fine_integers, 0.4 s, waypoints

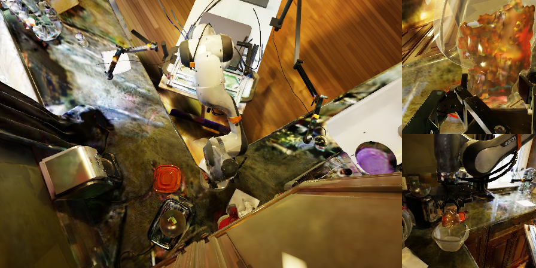R 570 213 162, 10 -20 -97, 86 51 -2, 62. Camera 650 207 1396, -21 -8 -97, -34 94 0
56989,21288,16196,14540,25652,-1832,6165

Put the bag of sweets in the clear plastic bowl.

56811,21881,11557,14403,25259,-1936,2133
